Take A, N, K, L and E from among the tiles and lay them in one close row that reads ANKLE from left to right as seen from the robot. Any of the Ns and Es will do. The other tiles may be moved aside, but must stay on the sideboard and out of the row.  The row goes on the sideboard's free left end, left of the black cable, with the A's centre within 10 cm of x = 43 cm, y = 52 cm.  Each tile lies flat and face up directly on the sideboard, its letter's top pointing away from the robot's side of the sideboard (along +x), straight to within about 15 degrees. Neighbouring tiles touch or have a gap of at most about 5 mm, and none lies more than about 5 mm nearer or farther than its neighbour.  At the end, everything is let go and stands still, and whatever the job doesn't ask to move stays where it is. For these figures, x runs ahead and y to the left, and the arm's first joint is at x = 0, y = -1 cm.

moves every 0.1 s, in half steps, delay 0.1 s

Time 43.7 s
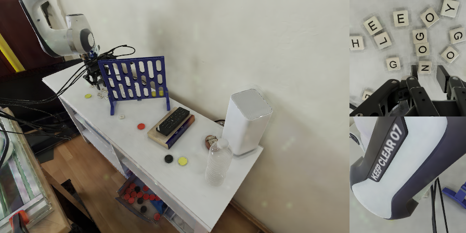C545 R396641450500600500436500423034e395485381

hold
hold
hold
R500502496
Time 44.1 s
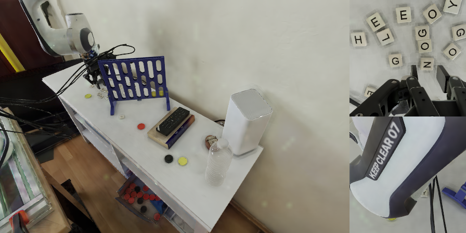C545 R395641451500600501436500423034e395485381

R501502494
R500502496
R500502496
hold
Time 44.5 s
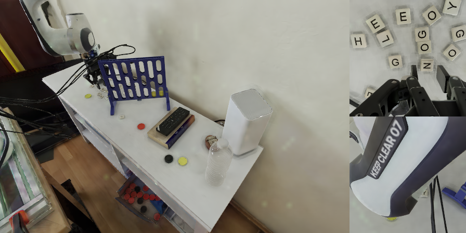C545 R396641451499600500436500423034e396485381

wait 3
R502506501
R504512502
R505516503
R505518504
